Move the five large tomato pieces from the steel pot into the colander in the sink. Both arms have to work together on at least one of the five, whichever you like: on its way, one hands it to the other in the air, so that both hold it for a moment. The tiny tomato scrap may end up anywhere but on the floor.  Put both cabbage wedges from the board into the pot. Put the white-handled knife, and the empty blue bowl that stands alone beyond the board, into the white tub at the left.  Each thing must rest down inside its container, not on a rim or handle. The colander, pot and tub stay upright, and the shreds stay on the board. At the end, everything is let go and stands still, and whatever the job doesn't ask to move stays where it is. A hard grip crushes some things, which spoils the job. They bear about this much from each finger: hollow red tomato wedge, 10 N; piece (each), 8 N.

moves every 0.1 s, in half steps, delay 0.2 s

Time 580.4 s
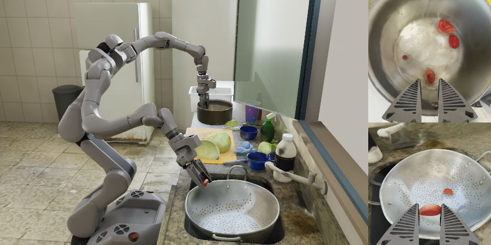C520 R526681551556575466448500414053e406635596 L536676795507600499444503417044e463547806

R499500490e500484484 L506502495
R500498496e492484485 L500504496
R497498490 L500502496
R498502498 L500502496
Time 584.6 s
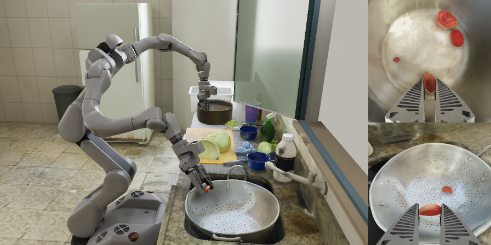C520 R530690549552578466447498415053e410633595 L539683793506600495440499420026e468550802

R545512489 L504470502
R545516491502498496500 L504470500496500498500
R553534491 L502464496492502499500
R561540488502498500500 L504454496490502497500
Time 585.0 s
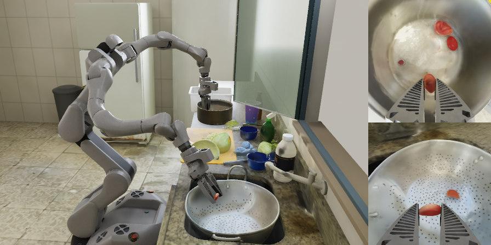C520 R540699547553578468449499414053e420632597 L540675792506599492439497421026e466546802

R546514493 L504470496494502497500
R548510493502498496500 L503472492492502497500
R554530493 L501466486490504497500
R558538494500498498500 L503460486490504497500
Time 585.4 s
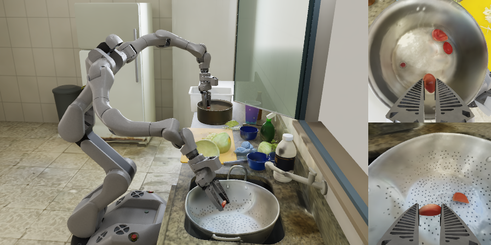C520 R548707545553579469450499413053e429630601 L541668791508599485438493422026e463544804

R548516499 L501472490492504499500
R542510502502498496500 L501480490494502499500
R536516502 L501482492494502499500
R534516503500498498500 L499484488494502499500
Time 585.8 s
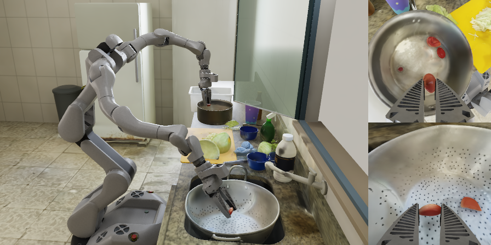C520 R555714544554579469451499413053e438628605 L542663788509597479437489423026e461542806

R530508503 L499486490494502499500
R526504503500498496500 L499490492
R522504504 L497492494498502500500
R519506504 L498492496498502500500e493504509
